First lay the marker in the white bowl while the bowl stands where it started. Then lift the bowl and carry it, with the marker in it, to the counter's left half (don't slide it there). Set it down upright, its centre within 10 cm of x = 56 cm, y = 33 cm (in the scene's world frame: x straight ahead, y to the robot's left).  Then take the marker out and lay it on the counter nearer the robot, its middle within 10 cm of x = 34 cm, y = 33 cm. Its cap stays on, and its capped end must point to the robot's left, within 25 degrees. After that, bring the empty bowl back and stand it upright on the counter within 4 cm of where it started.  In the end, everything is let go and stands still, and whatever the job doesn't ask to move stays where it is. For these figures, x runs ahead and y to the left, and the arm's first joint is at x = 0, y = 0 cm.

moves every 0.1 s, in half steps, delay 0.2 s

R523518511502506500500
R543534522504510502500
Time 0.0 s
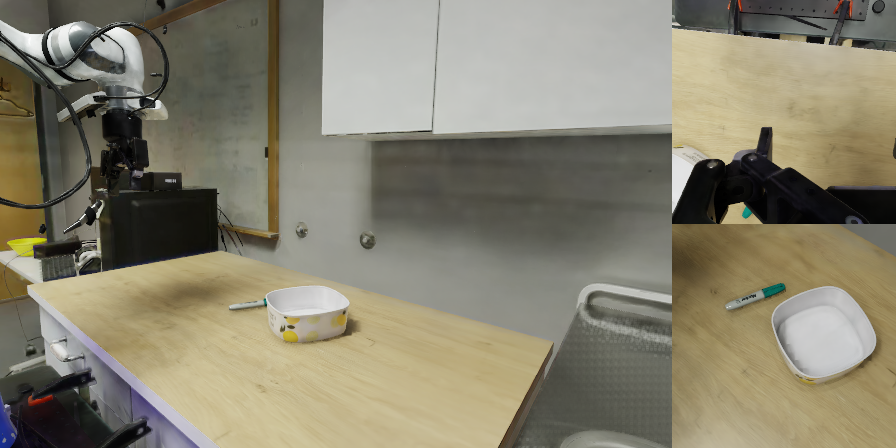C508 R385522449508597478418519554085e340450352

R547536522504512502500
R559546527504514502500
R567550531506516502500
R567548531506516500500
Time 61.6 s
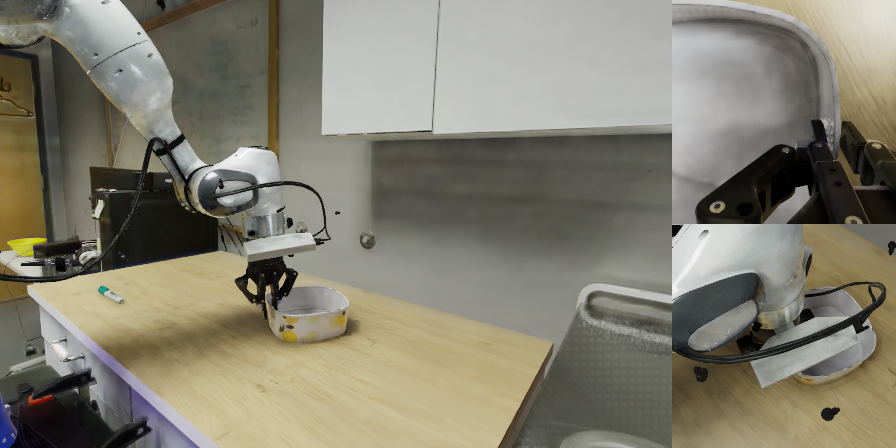C508 R464583443507600503410508457020e382448386

R490346496504500498540
R488380499504500498540
R488426499506500498536
R488470501506498500527
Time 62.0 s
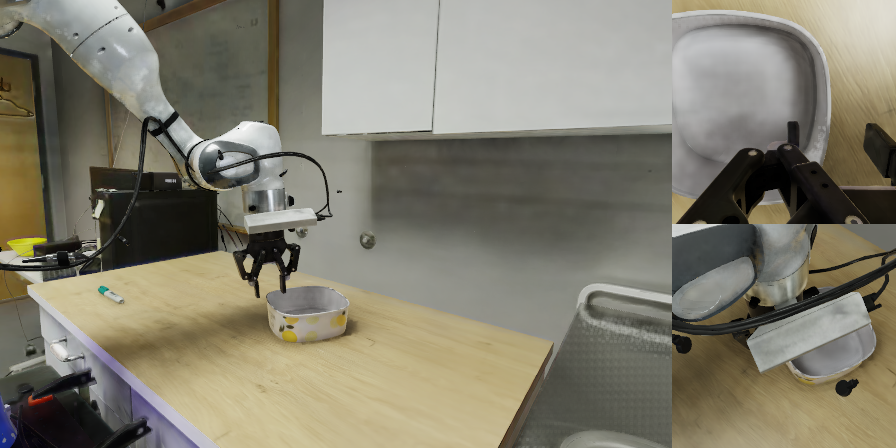C508 R464568443507600501410507458054e375446383

R492496500506498502519
R494504500504498502510
R494502500
hold
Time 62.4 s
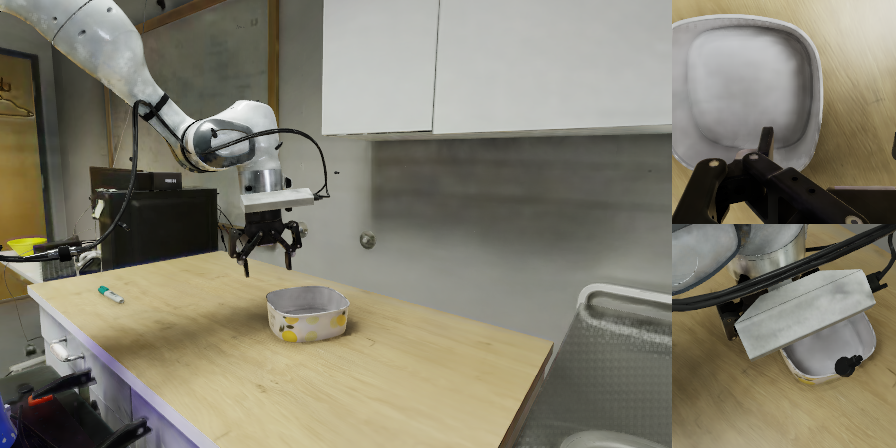C508 R463562443508600501410508458084e369445380

hold
hold
hold
hold
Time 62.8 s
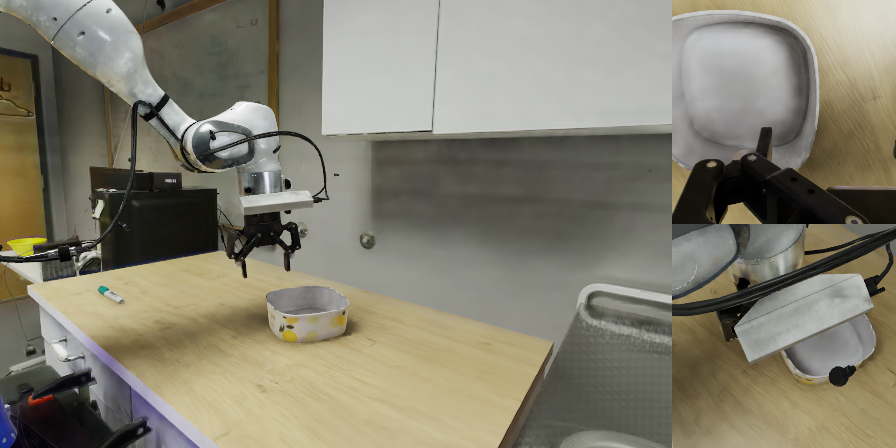C508 R462562443507600502410507458085e369445380

hold
hold
hold
hold
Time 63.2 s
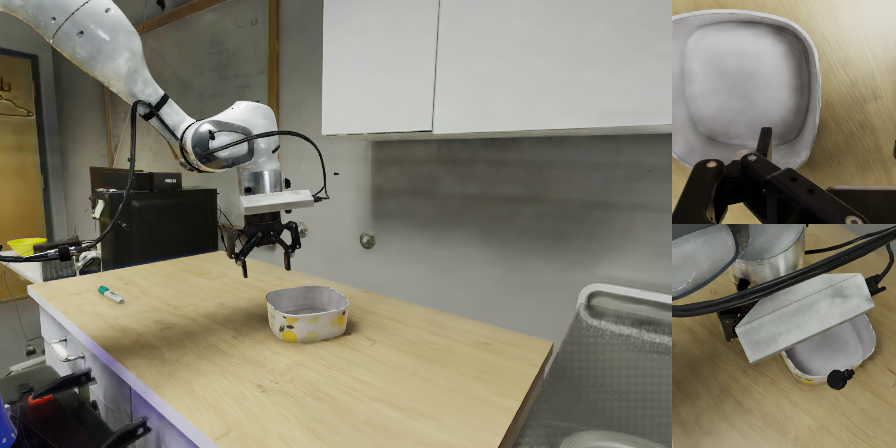C508 R462562443507600503410508457085e369445380

hold
hold
hold
hold
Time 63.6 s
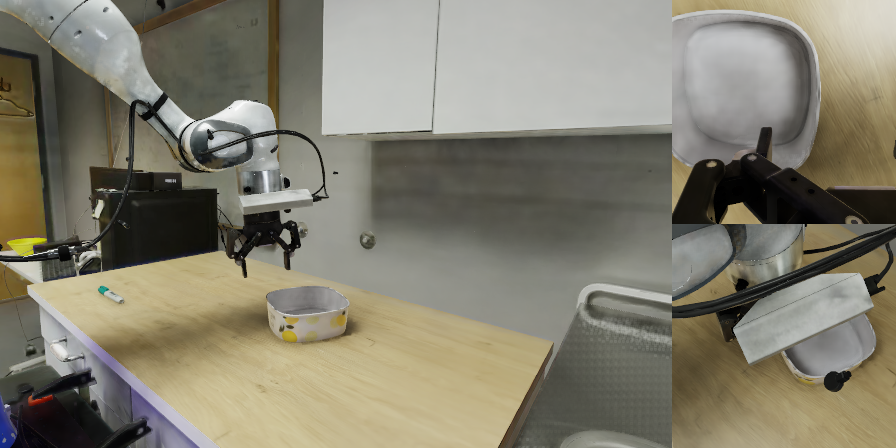C508 R462562443508600503410508457085e369445380

hold
hold
hold
hold
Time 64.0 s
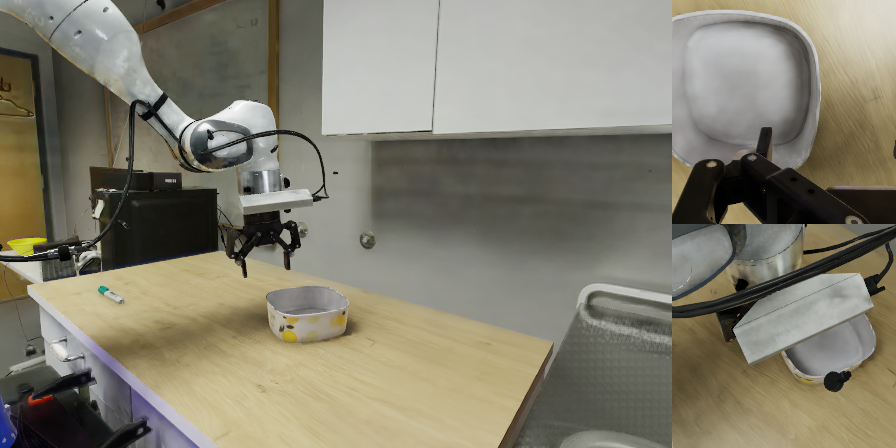C508 R462562443508600503410508457085e369445380

hold
hold
hold
hold
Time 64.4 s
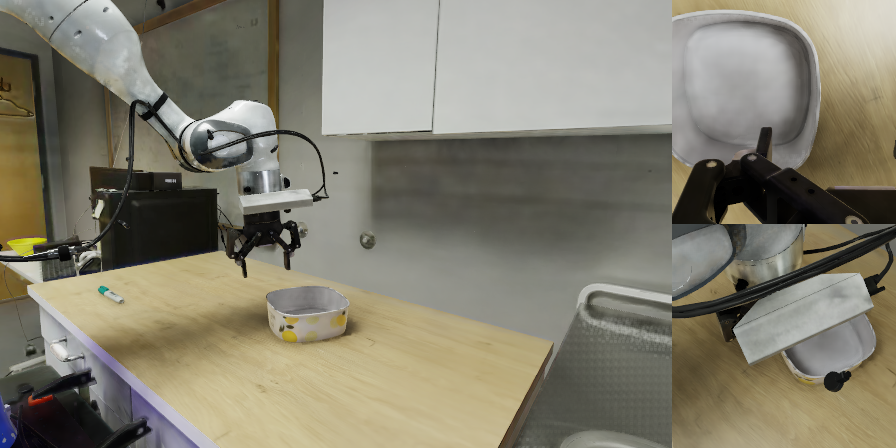C508 R462562443508600503410508457085e369445380

hold
hold
hold
hold
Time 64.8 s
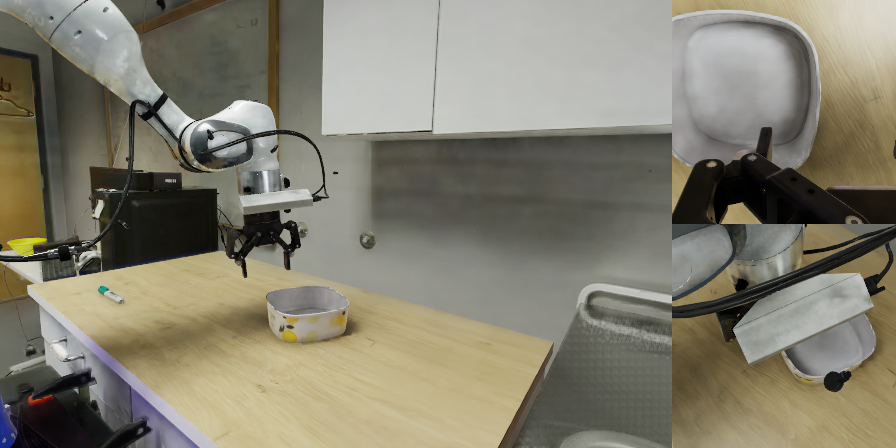C508 R462562443508600503410508457085e369445380

done
